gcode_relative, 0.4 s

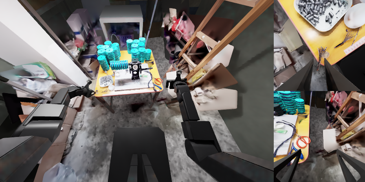R 610 -278 139, 84 -11 -53, -3 -99 15, 99. L 564 432 23, 41 -22 -88, -48 -88 -1, 29. Base. Camera 219 25 648, 50 0 -87, 0 -100 0

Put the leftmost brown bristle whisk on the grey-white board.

T1 G91 G1 X0.0 Y0.0 Z0.0 A0.0 B0.0 C0.0 S99.4
T2 G91 G1 X0.3 Y-1.6 Z-1.7 A-0.1 B0.1 C-0.1 S30.7
